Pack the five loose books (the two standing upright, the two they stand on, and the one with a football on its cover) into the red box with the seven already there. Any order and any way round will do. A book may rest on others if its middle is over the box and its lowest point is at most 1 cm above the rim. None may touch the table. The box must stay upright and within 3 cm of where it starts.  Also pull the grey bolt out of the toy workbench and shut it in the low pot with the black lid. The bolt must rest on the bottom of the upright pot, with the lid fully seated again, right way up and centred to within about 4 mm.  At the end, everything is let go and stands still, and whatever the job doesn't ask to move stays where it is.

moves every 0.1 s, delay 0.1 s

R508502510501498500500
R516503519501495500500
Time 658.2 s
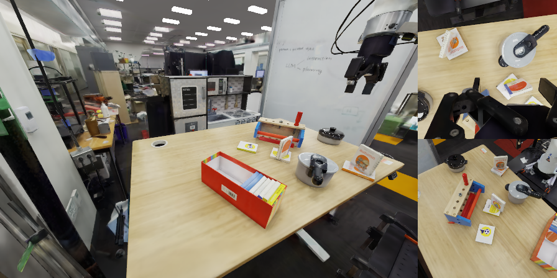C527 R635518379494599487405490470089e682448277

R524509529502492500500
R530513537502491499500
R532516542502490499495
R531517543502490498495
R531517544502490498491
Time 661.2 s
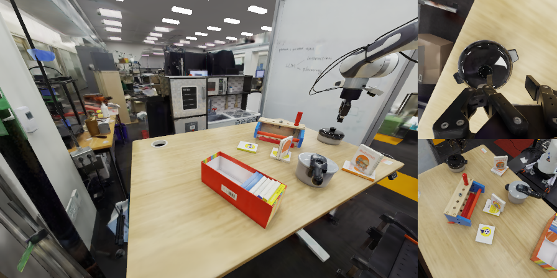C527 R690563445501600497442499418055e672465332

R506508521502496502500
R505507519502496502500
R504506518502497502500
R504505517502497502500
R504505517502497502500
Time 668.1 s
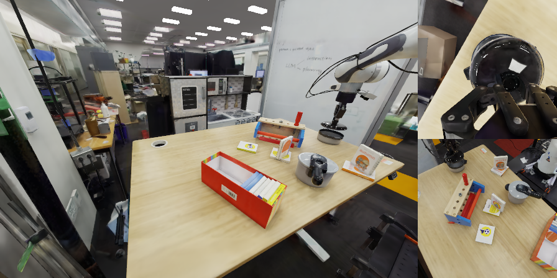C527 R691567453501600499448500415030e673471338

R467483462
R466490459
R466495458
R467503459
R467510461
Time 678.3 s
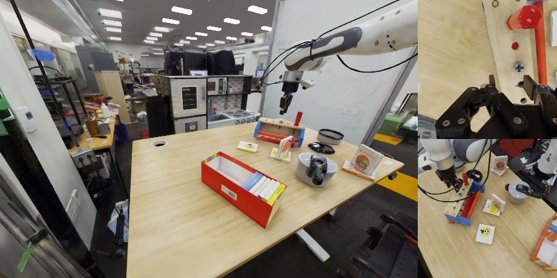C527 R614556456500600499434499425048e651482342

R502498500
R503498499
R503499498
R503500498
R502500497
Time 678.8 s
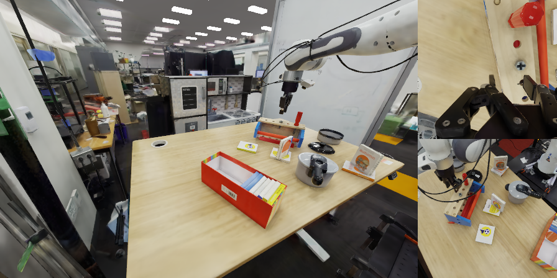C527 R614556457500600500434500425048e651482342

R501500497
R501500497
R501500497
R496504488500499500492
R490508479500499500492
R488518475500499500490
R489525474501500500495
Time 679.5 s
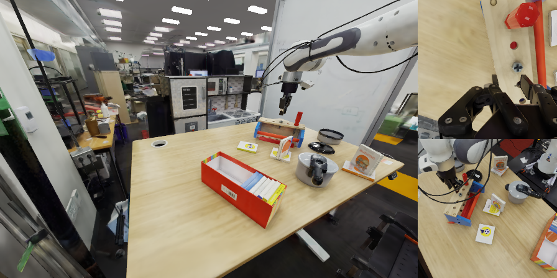C527 R612558454500600499435499424039e650481341

R496528481
R502529487
R505519492
R505509494
R503501496
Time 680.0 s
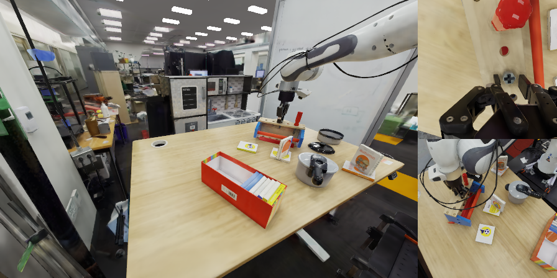C527 R610568450500600498434499425035e649480339

R503500496
R503500496502500500465
R503500496502500500465
R503501494501500500469
R502501494500500500480
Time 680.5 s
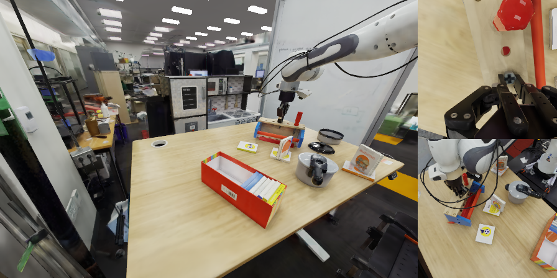C527 R611567450500600500434500425018e649479339

R501501495500500500482
R500501497500500499482
R500502498499500499482
R500502498
hold
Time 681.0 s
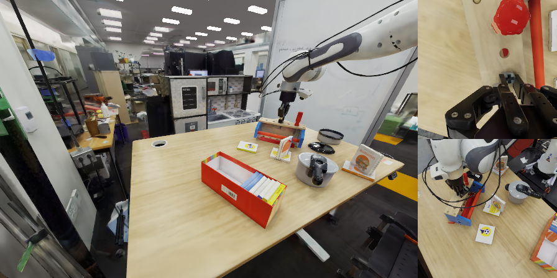C527 R611567449500600501434501425018e650477337

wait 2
R500495500
R500489500
R500482500
R500475501
R500468503
R499465503
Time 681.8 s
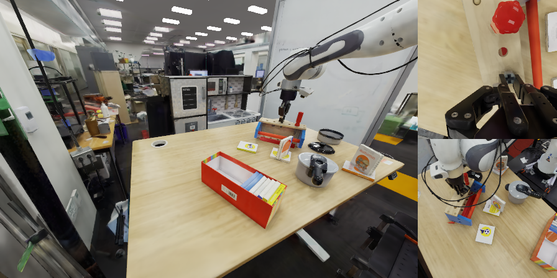C527 R611564449501600500434500425018e650476337

R499458504
R499453504
R499463505
R499476506
R500489507
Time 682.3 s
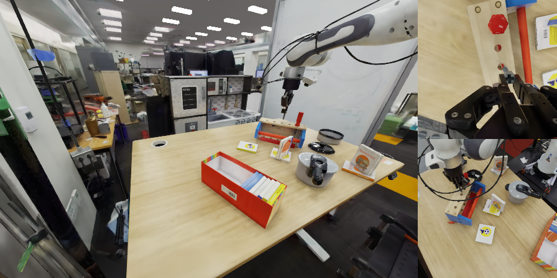C527 R611550448501600499434500425018e651474335

R500496508
R500497508
R499497508
R499498508
R498499507
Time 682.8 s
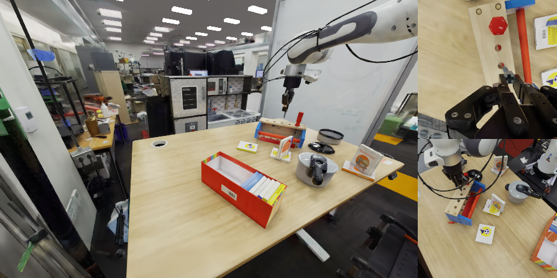C527 R611549448501600499434500425018e651474335

R498500505
R498501503
R498500502
hold
hold
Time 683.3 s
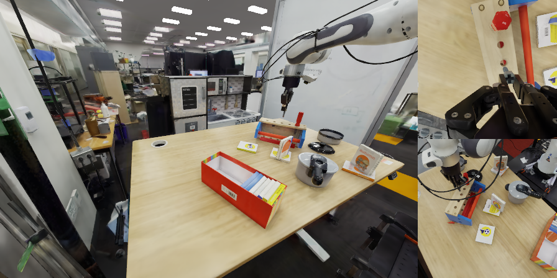C527 R611549450501600500434500425018e651476337

hold
hold
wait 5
R502486498
R504471498498500499490
R512459499498500498490
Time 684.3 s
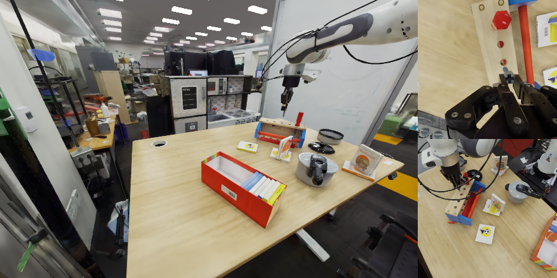C527 R611548449501600499434500425018e651476337

R519453501498500497490
R530462504498500497490
R538472505498499496490
R545487506498499495490
R548496506499499495490
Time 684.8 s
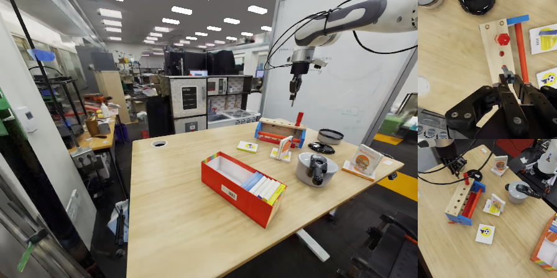C527 R621533448503600494434498425018e654476339

R548504506499499495490
R548508504498499495490
R547513501498499495490
R547516500497499494490
R547519499497499494490
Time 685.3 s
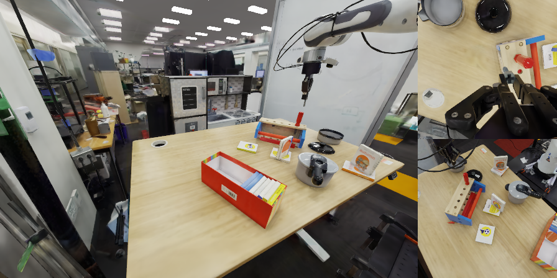C527 R639535451507599492433498425018e659476340

R546520499498499495490
R546522499498498495490
R546523500499498495490
R545524501499498495490
R544525502499499496490
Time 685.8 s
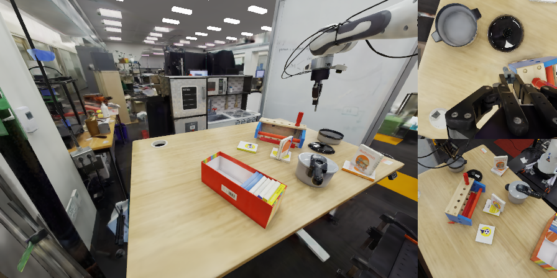C527 R655542451512598486434498425018e662476341

R543526502500499496490
R544527503500499495490
R544528503500498495490
R543528503499498495490
R542529503499498495490
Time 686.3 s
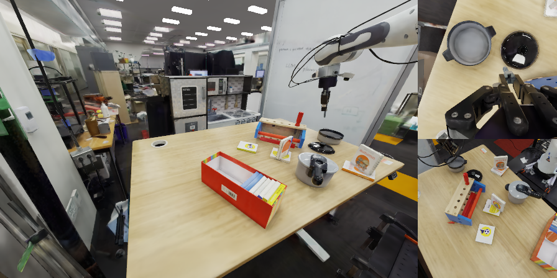C527 R669550451515598483433497426018e665477343

R542530503500498495490
R542531504500498495490
R542531503500499495490
R541532503499499495490
R540532503499498495490
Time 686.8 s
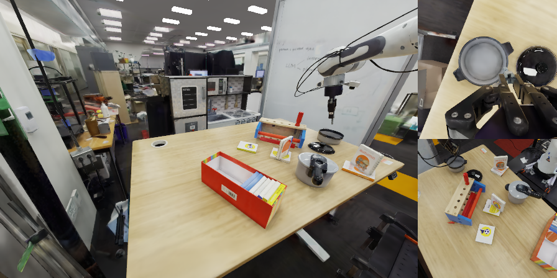C527 R684560451518596480433497426018e668480346

R533536504500498495490
R527539504500498496490
R518530504501498496490
R511528503501498497490
R507525503502498497490
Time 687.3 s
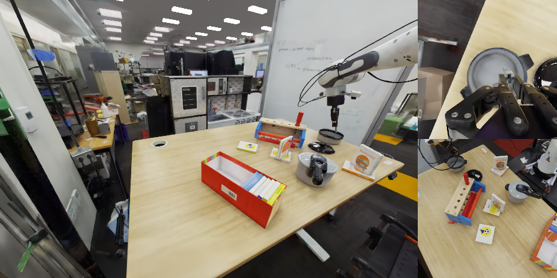C527 R694574451521595477433497426018e671485349

R506524503502498497490
R505521502502498498490
R505519502502498498490
R504516502502499498490
R503514502503499498490
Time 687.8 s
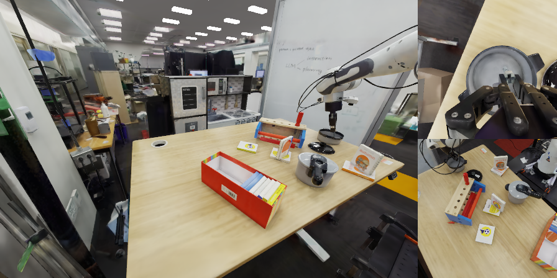C527 R694581452522595477433497425018e670487351

R503513502503499498490
R503512501502499498490
R502512501
R502511501502499498490
R502508502503499498490
